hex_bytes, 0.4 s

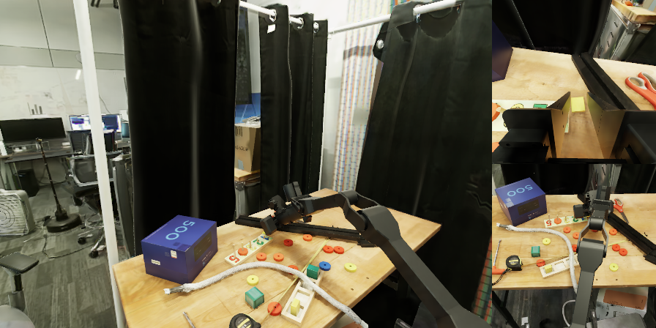R 73 485 890, -61 56 56, 68 0 73, 26. Camera 541, -1 25 97, 100 3 0

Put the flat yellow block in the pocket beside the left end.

71E8268AA7FF7F37DEF59
